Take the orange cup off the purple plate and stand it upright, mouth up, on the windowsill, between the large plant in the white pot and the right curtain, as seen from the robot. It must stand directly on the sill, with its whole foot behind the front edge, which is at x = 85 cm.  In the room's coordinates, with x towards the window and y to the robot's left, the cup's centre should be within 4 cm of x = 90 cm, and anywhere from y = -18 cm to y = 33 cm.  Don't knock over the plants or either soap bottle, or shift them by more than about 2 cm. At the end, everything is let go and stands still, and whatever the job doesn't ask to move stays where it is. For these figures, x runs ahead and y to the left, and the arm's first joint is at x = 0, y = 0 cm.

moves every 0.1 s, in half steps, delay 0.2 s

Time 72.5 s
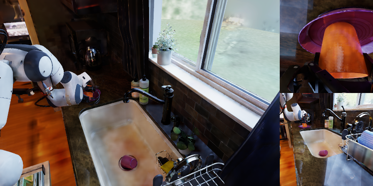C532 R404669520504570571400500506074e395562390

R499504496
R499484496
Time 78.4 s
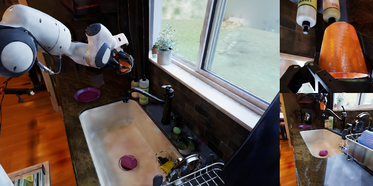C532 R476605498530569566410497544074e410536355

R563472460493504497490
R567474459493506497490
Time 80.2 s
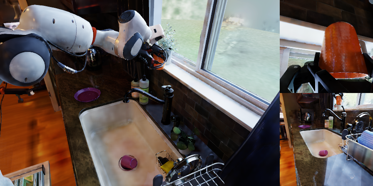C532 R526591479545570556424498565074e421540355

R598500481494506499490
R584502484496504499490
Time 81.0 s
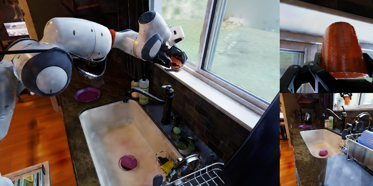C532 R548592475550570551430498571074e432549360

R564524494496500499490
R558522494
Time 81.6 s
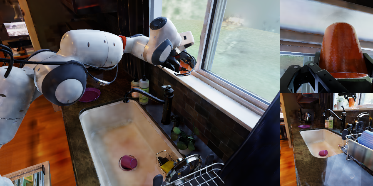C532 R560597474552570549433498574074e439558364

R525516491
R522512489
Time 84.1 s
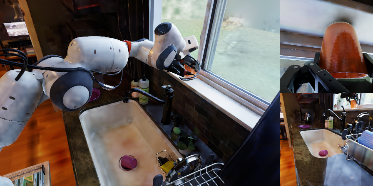C532 R566602473553570548432500573074e442563365

R496506501498500502516
R500496502502502500509
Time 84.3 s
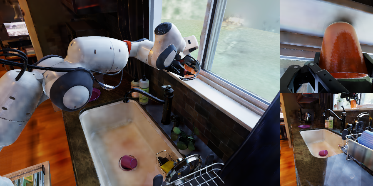C532 R566602473552570548432500573074e442563365

R506478499
R506468499505502495500
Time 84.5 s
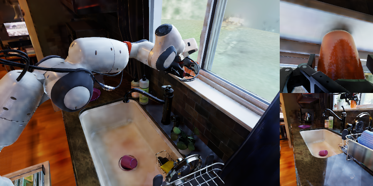C532 R565606473550573547432500573089e443564365

R506470499505502495500
R503478497
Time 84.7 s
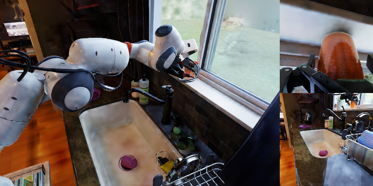C532 R565606473550573547432500573089e443564365

R501488496
R499494496
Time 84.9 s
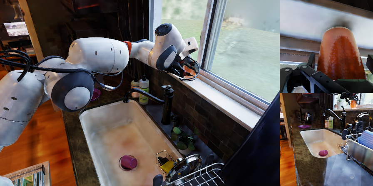C532 R565604473551571548432500573089e443564365

R499500496
R486488485
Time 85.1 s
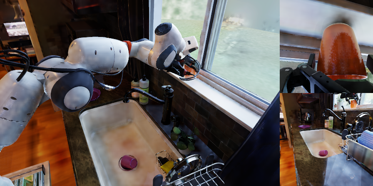C532 R566602473552570549432500573089e443564365

R474474475
R454446457
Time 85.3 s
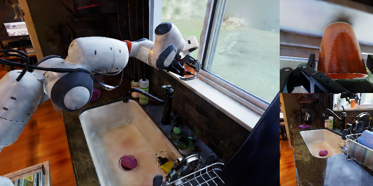C532 R566602473552570549432500573089e443563365

R436426442
R422406431
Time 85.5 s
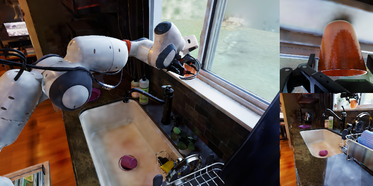C532 R565600472553570549432500573089e442561364

R412396423
R426430440497500507500
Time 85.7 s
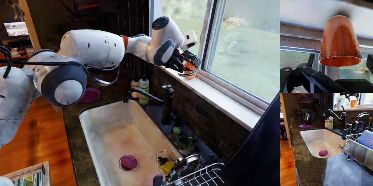C532 R563593469553569549432501573089e439556361

R440470458496500509500
R458504478496498509500
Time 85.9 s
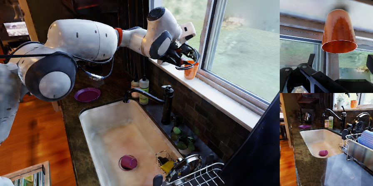C532 R559584465555568549433501574089e434549357

R474522491498498509500
R483524498499498506500
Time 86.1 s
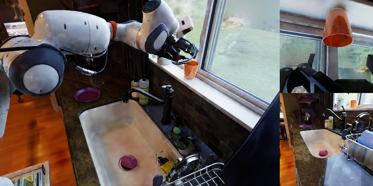C532 R555579462554569548433501574089e430545354

R485518499
R490508500
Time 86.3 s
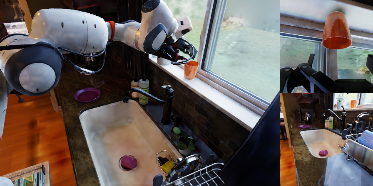C532 R554580461554569548433501574089e430544354

R492498500
R496494499
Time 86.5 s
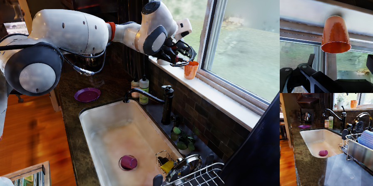C532 R553582461553570548433500574089e430544354

R498494498
hold
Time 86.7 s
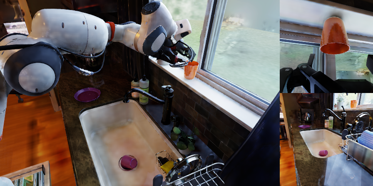C532 R552583461552571548433499574089e429544353

hold
hold
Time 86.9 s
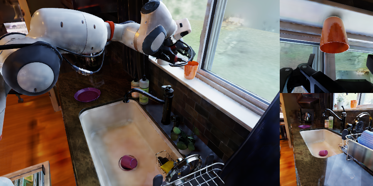C532 R552582461552571548433499574089e429543353

hold
hold
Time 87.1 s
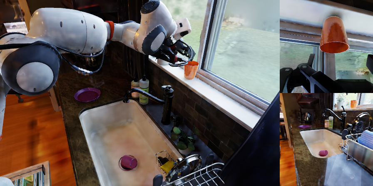C532 R552582461552571548432499574089e429543353

hold
hold
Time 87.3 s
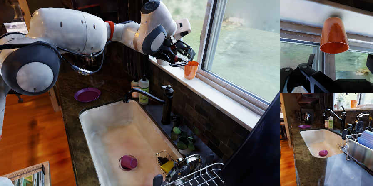C532 R552582461552571548432500573089e429543353

hold
hold
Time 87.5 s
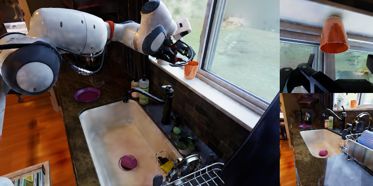C532 R552582461552571548432500573089e429543353

hold
hold
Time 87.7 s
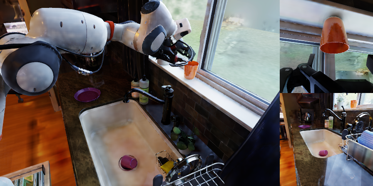C532 R552582461552571548432500573089e429543353

hold
hold
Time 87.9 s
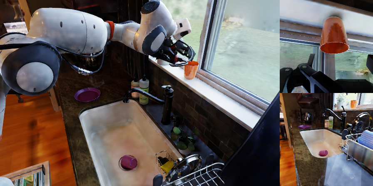C532 R552582461552571548432500573089e429543353

hold
hold
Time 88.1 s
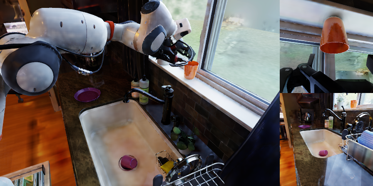C532 R552582461552571548432500573089e429543353

hold
hold
